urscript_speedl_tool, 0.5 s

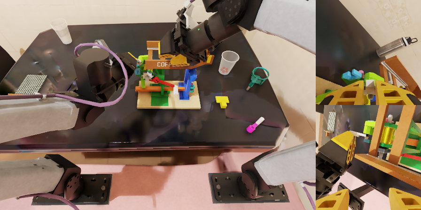R 29 305 372, -67 70 23, 74 64 22, 39. L -88 359 421, 31 21 93, 58 -82 -1, 8. Camera 547, 0 82 57, 100 0 0

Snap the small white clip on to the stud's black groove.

speedl(in_tool([0.000, 0.000, 0.000, 0.00, 0.00, 0.00]), a=5) # right
rq_move(146) # right
speedl(in_tool([-0.006, -0.001, 0.004, -0.02, -0.02, 0.03]), a=5) # left
rq_move(255) # left
